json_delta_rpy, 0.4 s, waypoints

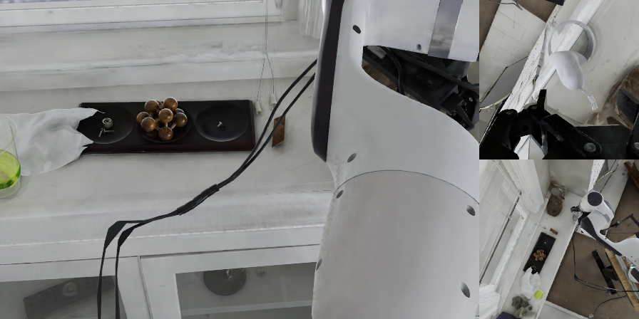R 629 276 153, 14 -1 -99, 26 97 3, 80. Camera -9 117 748, 52 40 -75, 61 -79 1

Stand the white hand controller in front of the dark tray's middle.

{"arm": {"position": {"x": -3.8, "y": -6.9, "z": 1.1}, "rotation": {"roll": -1.6, "pitch": 0.4, "yaw": -1.8}}}
